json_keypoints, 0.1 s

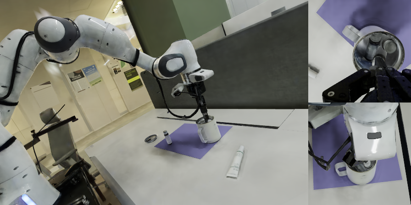R 691 -163 113, -1 1 -100, 68 73 0, 0. Camera 180 -693 407, 48 86 -19, 77 -51 -39
{"arm": {"points": [692.2, -163.8, 233.0, 683.8, -170.3, 113.1, 697.5, -155.7, 113.0]}}

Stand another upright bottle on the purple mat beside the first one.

{"arm": {"points": [695.0, -163.8, 225.9, 676.8, -183.4, 106.0, 712.0, -143.3, 105.9]}}
